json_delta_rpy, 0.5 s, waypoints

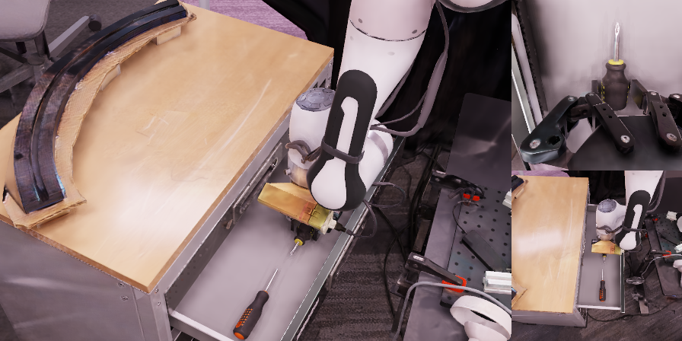R 437 58 -194, 0 0 -100, 100 -9 -1, 44. Camera 199 846 827, 28 -63 -72, -91 -41 0

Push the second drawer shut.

{"arm": {"position": {"x": -12.7, "y": 17.3, "z": 121.4}, "rotation": {"roll": -0.6, "pitch": 0.3, "yaw": 6.7}}}
